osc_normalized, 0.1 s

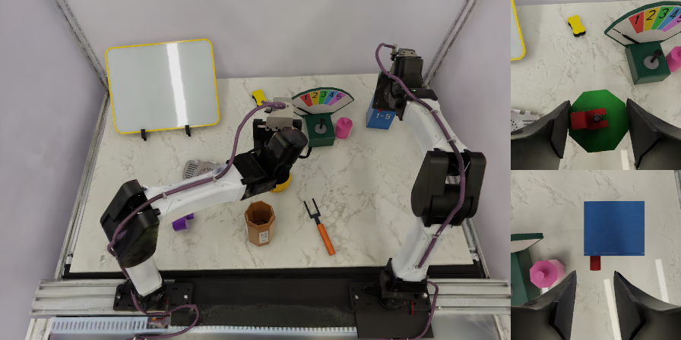R 515 -340 166, 75 -12 -65, -16 -99 0, 38. L 359 -22 225, 95 -5 -32, -5 -100 2, 59. Camera -165 11 963, 50 3 -87, 0 -100 -3

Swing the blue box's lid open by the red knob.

[-0.002, 0.005, -0.003, 0.000, 0.000, 0.000, 0.13, 0.000, 0.000, 0.000, 0.000, 0.000, 0.000, 0.57]
